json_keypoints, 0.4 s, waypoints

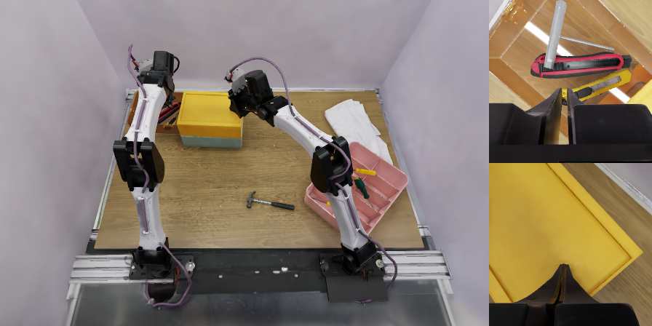R 531 80 164, 59 65 -48, 74 -67 0, 0. L 528 340 179, 50 45 -74, 63 -78 -5, 5. Camera -165 43 961, 50 -1 -87, -1 -100 0
{"right": {"points": [460.4, 1.3, 222.0, 523.2, 86.2, 164.1, 538.1, 72.9, 164.2]}, "left": {"points": [467.7, 286.5, 268.3, 535.3, 330.8, 178.7, 519.8, 350.0, 179.9]}}

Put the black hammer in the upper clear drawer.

{"right": {"points": [459.8, -0.5, 215.9, 521.5, 83.4, 155.4, 536.4, 70.0, 155.4]}, "left": {"points": [401.9, 256.4, 292.9, 489.9, 254.1, 206.9, 475.2, 307.1, 208.0]}}
